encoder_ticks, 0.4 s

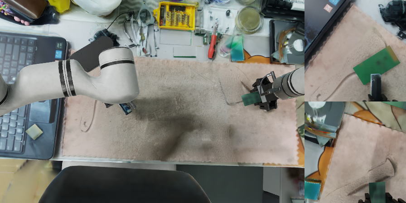R joints 23 94 -82 -83 -140 -106 257, 293 -366 48, 0 0 -100, -95 -32 0, 31. L joints -69 -111 133 77 121 88 -293, 270 19 43, 0 0 -100, 58 -82 0, 15. Camera 156 11 862, 13 -10 -99, 4 -99 10
2305,3121,1119,1102,451,841,4968,31,1263,781,3564,2919,3419,3050,-1280,15

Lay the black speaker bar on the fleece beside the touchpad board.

2305,3121,1119,1102,451,841,4968,24,1250,778,3589,3003,3410,3073,-1244,0
